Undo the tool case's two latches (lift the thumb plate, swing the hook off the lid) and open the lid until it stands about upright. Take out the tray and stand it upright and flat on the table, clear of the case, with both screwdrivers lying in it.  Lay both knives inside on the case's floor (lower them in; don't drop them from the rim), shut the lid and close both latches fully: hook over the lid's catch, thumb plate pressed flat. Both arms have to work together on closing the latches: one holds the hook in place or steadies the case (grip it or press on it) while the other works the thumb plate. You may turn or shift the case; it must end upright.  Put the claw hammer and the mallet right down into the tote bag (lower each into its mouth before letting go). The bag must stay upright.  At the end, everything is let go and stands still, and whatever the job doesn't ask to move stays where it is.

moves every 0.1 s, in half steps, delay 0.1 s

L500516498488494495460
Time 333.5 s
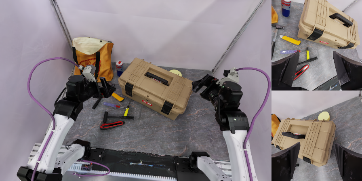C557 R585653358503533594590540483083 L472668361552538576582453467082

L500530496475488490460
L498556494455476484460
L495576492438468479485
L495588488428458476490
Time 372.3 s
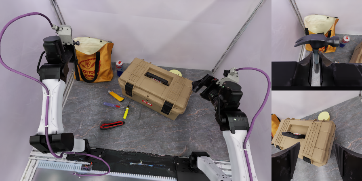C557 R585653358503533594590540483083 L427635398493523597600506505011

L496368655569502490490
L496390659560502497490
L499396643556502500490
L502382604556502502490
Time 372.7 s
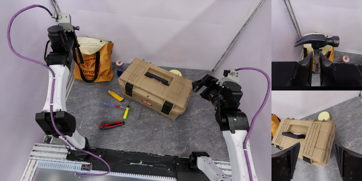C557 R585653358503533594590540483083 L425635422493515599600502507011

L504360576558502501490
L508352554558502501490
L510354547556502502490
L512366545554502502490
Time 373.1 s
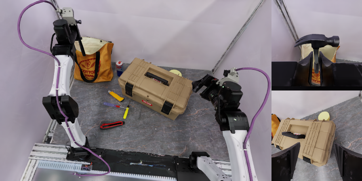C557 R585653358503533594590540483083 L423636438493510599600501507011

L512374547552502502490
L515378541550502502490
L517376533550502502490
L517376513548504502490
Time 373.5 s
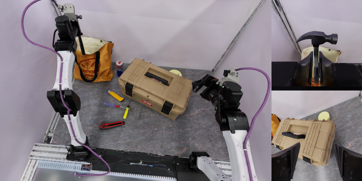C557 R585653358503533594590540483083 L422636447492507599600501508011

L518374499546504502490
L519374488544504503490
L519374488544504501490
L519378488544504501490
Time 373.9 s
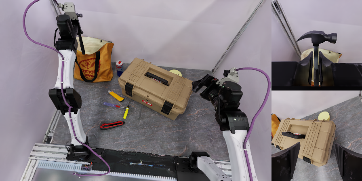C557 R585653358503533594590540483083 L423635449492505600600502508011

L517384489542504501490
L513392489540502501490
L507404487534502501490
L503418488530500502490
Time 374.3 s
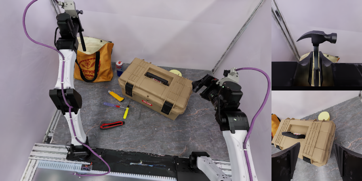C557 R585653358503533594590540483083 L425629449493497600600501507011

L499434488524500502490
L499450490518500503490
L499464490512500501490
L499474490508500501490
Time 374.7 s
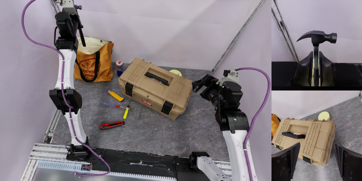C557 R585653358503533594590540483083 L425623449493489599600501507011

L499482490
L499488490
L499492492
L500498494
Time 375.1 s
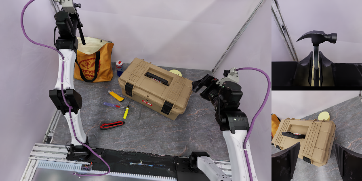C557 R585653358503533594590540483083 L425620448493486599600501507011

L498506500
L498514504
L499518508
L499518508
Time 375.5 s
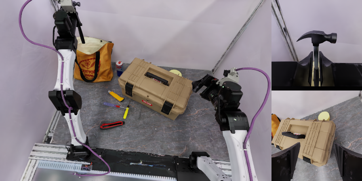C557 R585653358503533594590540483083 L425618447494485599600501507011

L499518508
L498518506
L499514508504500500490
L499510512512500501490
L499502512526500502490
L498478506540500503490
L498482500542500503490
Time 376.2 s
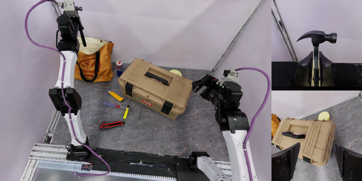C557 R585653358503533594590540483083 L425629452494485599600501507011

L498488496538500503490
L498528500518500501490
L498564506500500500490
L497598516482500499490
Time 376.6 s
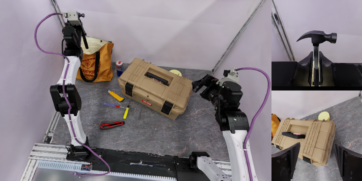C557 R585653358503533594590540483083 L425638454494480598600501506011

L496622528470500498490
L493626541466500499490
L494646557460500497490
L493660569456500497490
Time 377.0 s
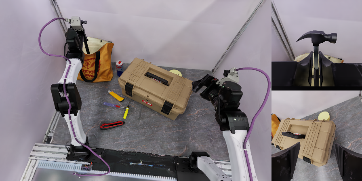C557 R585653358503533594590540483083 L425652457494491599600500506011

L493658569456500497490
L494624553464500497490
L495590539472500498490
L496550524482500499490
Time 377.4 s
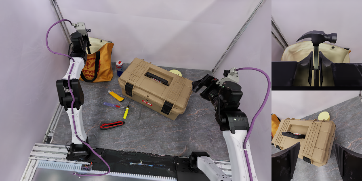C557 R585653358503533594590540483083 L424673465494511599600500506011

L497526514490500501490
L497518510
L497518508
L497518508
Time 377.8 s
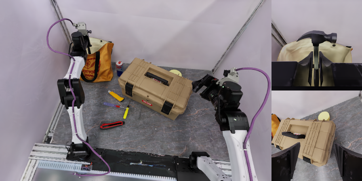C557 R585653358503533594590540483083 L424674465494513599600500506011

L497516510
L497516510
L496518506
L498518502
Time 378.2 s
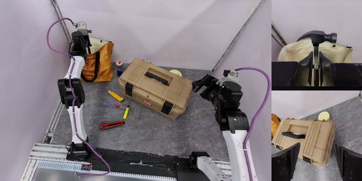C557 R585653358503533594590540483083 L424675467494514599600500506011

L498510500
hold
hold
hold
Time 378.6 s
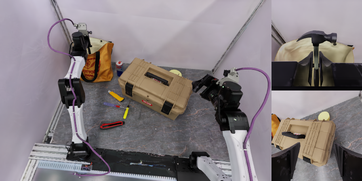C557 R585653358503533594590540483083 L424676467494515599600501506011

R487506507497490492471 L498498500502498500540
R471510516495480482471 L498498500502498500540
R450520528491462469480 L498494500498498498540
R431522538489448457500 L500492498494500498531
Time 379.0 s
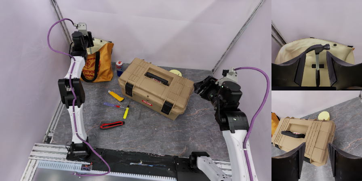C557 R582655359500535594593535487054 L424674467494513599600501506051

R421524544492438450500 L502494494486500497527
R415520545496432446500 L501514490474500496516
R413520541500430444500 L501538482461500495500
R411508537508426445500 L502558476453498494500
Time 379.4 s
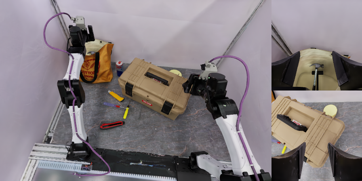C557 R570663367481546587598512515054 L424660467494507600600501506078

R409506539512426445500 L503574462445498494500
R409514539514426445500 L502578448443498494500
R409516543516426447500 L504562425443498494500
R411516543520426450500 L505542409445498494500
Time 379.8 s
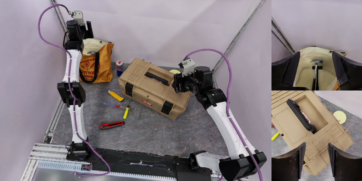C557 R558667372466552578589491545054 L424657463494517598600501506078

R421510540523434456500 L507502381456498495500
R427506536523440460500 L509452357470498496500
R432500533523446466500 L521464362474504496500
R434496533524450470500 L533486381478508498500
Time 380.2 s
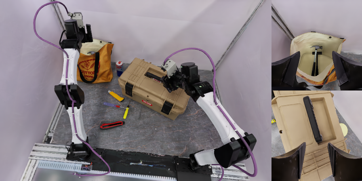C557 R545674378454558567564469570054 L425654446495533594600501505078

R446496526520458476500 L554544395472516498500
R453494520519464480500 L573608402460522499500
R469488510513476489500 L590632397460530499500
R478482506512484495500 L605614387468536501500
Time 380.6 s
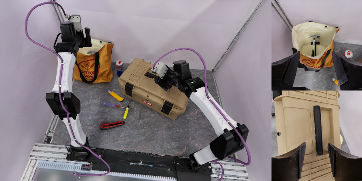C557 R539676381450560563548459577054 L430657433499541591600500500078

R486480503508490499500 L609588377480538500500
R488482503506492502500 L606568371490540501500
R488482503506494502500 L604566371496540498500
R488482503504494504500 L602574372496542498500
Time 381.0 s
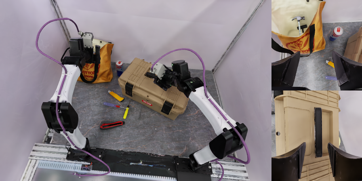C557 R539676381449559562545456578054 L447671412517550585598499481078

R490486501504494504500 L602584374498544498500
R492490501 L600590372498546498500
R496498500 L602594372500548496500
L602594374502550496500
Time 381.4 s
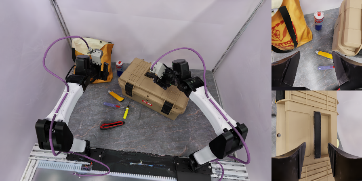C557 R537674382447557562543455578054 L459680395533549581593499463078

L605596377504554494500
L605600379504558494500
L607602379506562494500
L607602379506564494500
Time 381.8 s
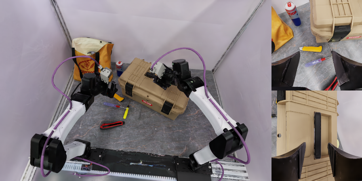C557 R537674381446557562543455578054 L474692377554544572580498441078

L605600375505566492500
L602596374505566490500
L587584381505560490500
L573574388503554490500
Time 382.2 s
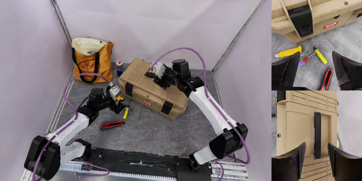C557 R537674381446557562543455578054 L491707357578537551555499416078

L553554410501542492500
L536546425500532494500
L520540448496520498500
L509542461492514503500
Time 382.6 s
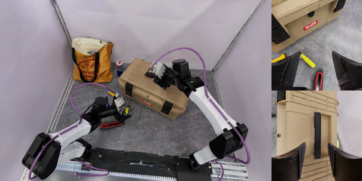C557 R537674381446557562543455578054 L498709349587530539541501409078

L500542470489508507500
L498546470487506507500
L496550470485506509500
L496550470485506509500
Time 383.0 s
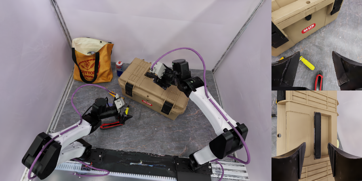C557 R537674381446557562543455578054 L499708348589527538539502408078

L496548472485504509500
L496538480487504507500
L495524488490502505500
L496512494494500504500
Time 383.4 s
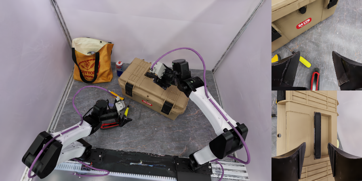C557 R537674381446557562543455578054 L499714345589532534536498407078

L496504498
hold
L498496504
L500492504
